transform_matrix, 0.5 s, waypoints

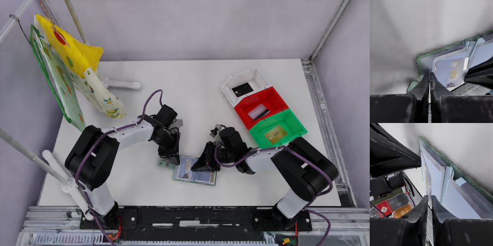R 185 -3 33, 11 84 -54, -8 -53 -84, 5. L 216 64 19, -7 -43 -90, -13 -89 44, 0. Camera -134 2 972, 48 3 -88, 1 -100 -3
right matrix: 0.991 -0.079 0.112 0.185 -0.137 -0.533 0.835 -0.003 -0.007 -0.842 -0.539 0.033; gripper: 0.005
left matrix: 0.989 -0.133 -0.069 0.216 -0.150 -0.889 -0.433 0.064 -0.004 0.438 -0.899 0.019; gripper: 0.000

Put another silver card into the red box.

right matrix: 0.991 -0.072 0.113 0.186 -0.134 -0.523 0.842 -0.002 -0.002 -0.850 -0.528 0.035; gripper: 0.000
left matrix: 0.988 -0.137 -0.072 0.215 -0.155 -0.885 -0.438 0.062 -0.004 0.444 -0.896 0.016
